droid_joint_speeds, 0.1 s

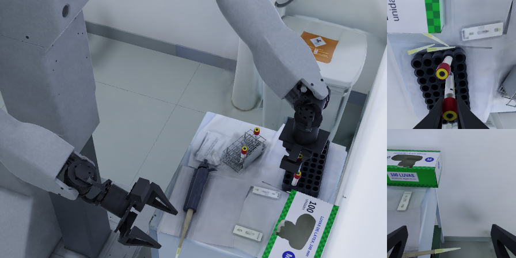R joints 31 -5 1 98 -6 0 -1, 413 -243 137, 93 0 -38, 0 -100 -1, 89. L joints 45 15 -69 -51 -30 29 67, 635 67 116, -1 5 -100, -100 8 1, 15. Torso joints -37. Base. Camera 724 -864 1248, -24 61 -75, 93 36 0

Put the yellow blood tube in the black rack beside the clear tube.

[0.00, 0.00, 0.00, 0.00, 0.00, 0.00, 0.00, 0.00, -0.03, -0.05, 0.00, 0.11, 0.01, -0.05, -0.06, 0.90, 0.000, 0.000, 0.000, 0.00]
